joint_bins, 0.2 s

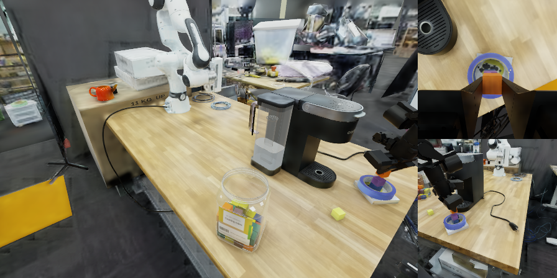R joints -17 95 54 -34 0 1, 313 -94 100, 24 -7 -97, -30 -95 0, 22. Camera 94 657 541, 78 -38 -50, -45 -89 -2

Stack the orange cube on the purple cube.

128 131 124 135 128 128 49
